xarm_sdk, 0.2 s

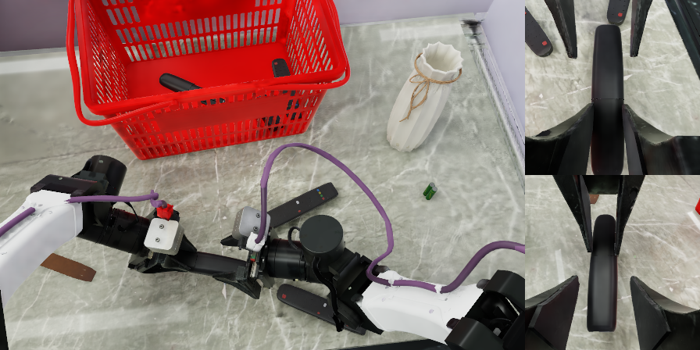R 241 64 113, 19 96 -21, 98 -19 1, 54. L 249 123 92, -17 -86 -48, -98 20 -1, 32. Camera 14 0 870, 44 0 -90, -1 -100 0
right.set_servo_cartesian([240.5, 63.8, 112.8, 178.5, -77.7, 80.2])
right.set_gripper_position(492)
left.set_servo_cartesian([248.8, 122.6, 92.0, -179.3, -61.4, -102.0])
left.set_gripper_position(291)

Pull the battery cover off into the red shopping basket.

right.set_servo_cartesian([239.9, 72.4, 93.3, 177.7, -76.8, 80.5])
right.set_gripper_position(495)
left.set_gripper_position(0)
